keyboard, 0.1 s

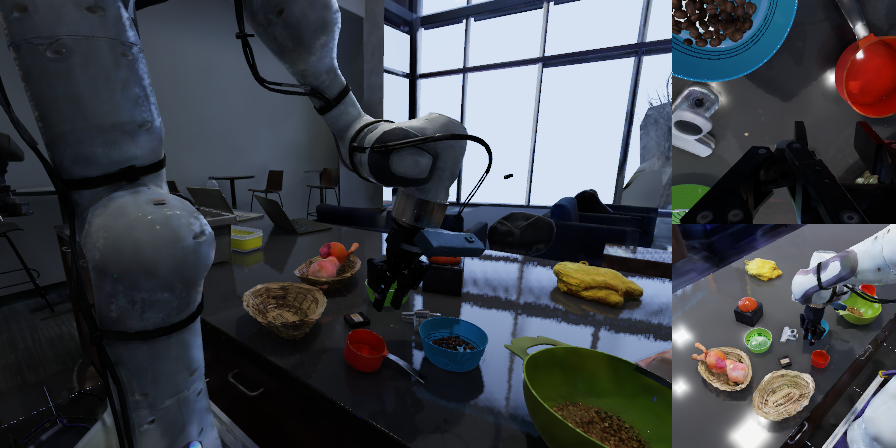R 91 280 576, -26 96 7, -84 -19 -52, 42. Camera 370, 0 21 98, 100 2 0

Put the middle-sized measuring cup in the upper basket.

> d1 f1 s3 q1 x1
